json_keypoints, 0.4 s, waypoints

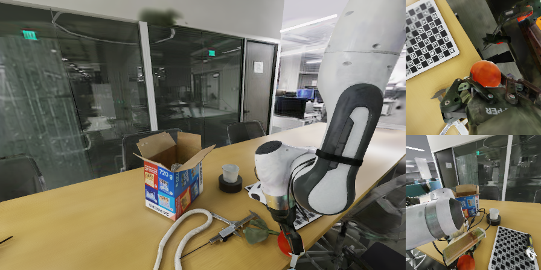R 322 23 40, -13 -27 -95, -90 43 1, 73. Camera 65 431 531, 88 -38 -29, -41 -91 -3
{"arm": {"points": [337.4, 55.4, 154.7, 363.6, 3.6, 39.9, 279.5, 43.2, 40.4]}}

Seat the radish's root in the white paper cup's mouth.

{"arm": {"points": [364.2, 43.7, 243.0, 372.9, 4.5, 126.8, 329.3, 33.9, 125.6]}}
